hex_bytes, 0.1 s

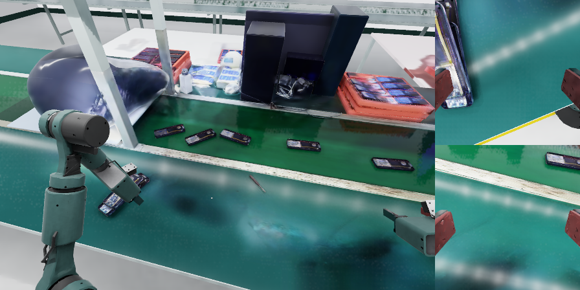R 475 481 254, 10 64 76, 99 -13 -2, 79. L -247 500 327, 12 98 15, 78 0 -63, 79. Base. Camera 620, 0 69 72, 100 0 0

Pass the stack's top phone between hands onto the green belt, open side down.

80080080080080080016B80080080080080080016C83C7E0815
